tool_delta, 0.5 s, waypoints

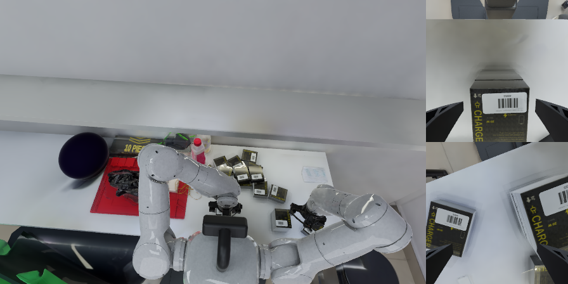R 437 1098 299, -1 100 -1, -91 0 40, 90. L 67 1096 324, 0 100 1, -100 0 7, 88. Camera 1226, 1 84 55, 100 -1 0

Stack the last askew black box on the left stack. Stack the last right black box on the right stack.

R493413499501498534500 L500500500500500500501
